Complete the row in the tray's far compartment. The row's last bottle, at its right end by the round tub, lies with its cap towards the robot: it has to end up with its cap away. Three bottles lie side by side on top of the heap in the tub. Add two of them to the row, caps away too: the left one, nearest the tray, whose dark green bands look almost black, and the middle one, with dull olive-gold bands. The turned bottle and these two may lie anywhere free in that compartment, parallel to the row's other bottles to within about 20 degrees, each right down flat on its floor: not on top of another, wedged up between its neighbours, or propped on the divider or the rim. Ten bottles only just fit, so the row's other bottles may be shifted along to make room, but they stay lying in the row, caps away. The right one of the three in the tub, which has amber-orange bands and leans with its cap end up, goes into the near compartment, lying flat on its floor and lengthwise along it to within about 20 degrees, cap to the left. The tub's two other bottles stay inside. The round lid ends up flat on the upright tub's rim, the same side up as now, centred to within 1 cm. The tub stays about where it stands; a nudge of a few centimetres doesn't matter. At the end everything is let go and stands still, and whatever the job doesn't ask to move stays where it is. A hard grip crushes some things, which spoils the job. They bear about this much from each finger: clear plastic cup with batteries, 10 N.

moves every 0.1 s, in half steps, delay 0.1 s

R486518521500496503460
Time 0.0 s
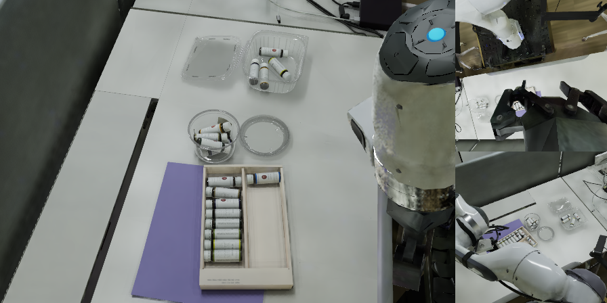C554 R553642317528596505465515408083e651569337

R472536542498494504460
R453564574498490507460
R441576588496488508460
R438582593497488510465
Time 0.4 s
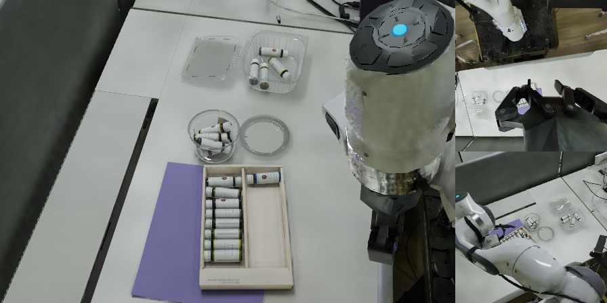C554 R545652330524597505470512405050e647568338

R439582592497486510475
R439580592497486510485
R439580595496486511494
R437580596496486511500
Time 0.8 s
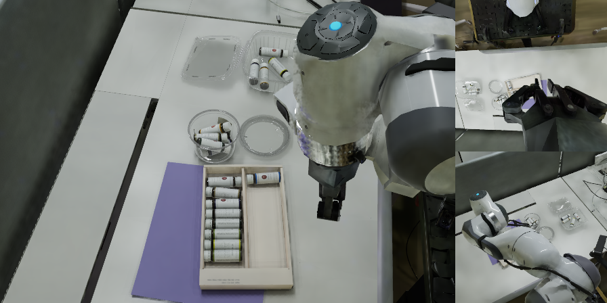C554 R534667347517598504478508403025e638567341

R438580593497486510500
R438580590497488510500
R437578592497488510500
R436578594497486510500
